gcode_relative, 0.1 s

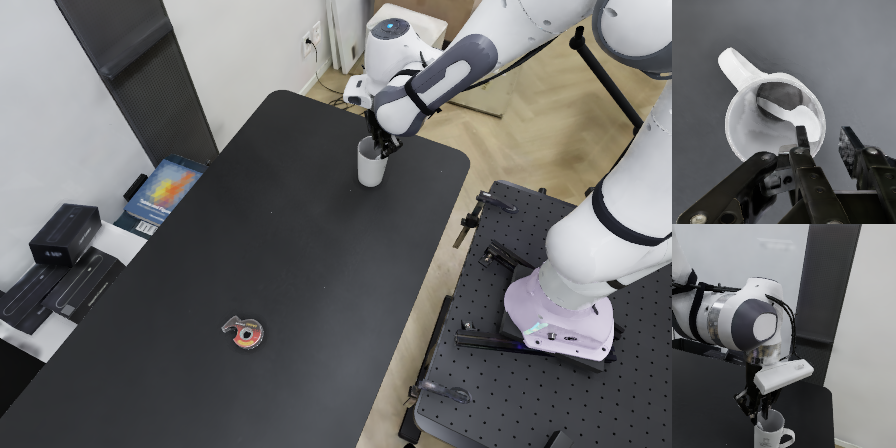R 456 -222 157, -3 -6 -100, -79 61 -2, 29. Camera 281 455 944, 21 -47 -86, -91 -41 0

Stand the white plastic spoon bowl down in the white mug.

G91 G1 X-0.6 Y-0.5 Z-2.5 A0.3 B-0.3 C0.0 S27.8
